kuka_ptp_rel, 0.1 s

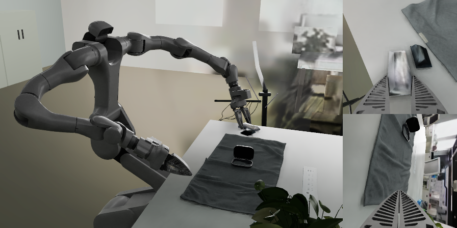R joints -131 -66 10 -133 -34 -21 13, 254 -270 102, 85 22 -48, 46 13 88, 0. L joints 1 63 117 -48 -65 19 -47, 347 526 18, 38 -23 -90, -50 -86 0, 60. Base. Camera 632 -1476 811, -33 88 -34, 94 35 0

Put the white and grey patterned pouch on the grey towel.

L: PTP_REL {A1 0.07, A2 -0.01, A3 -0.02, A4 -0.08, A5 -0.16, A6 -0.07, A7 -0.04}
L: GRIP(51.8)
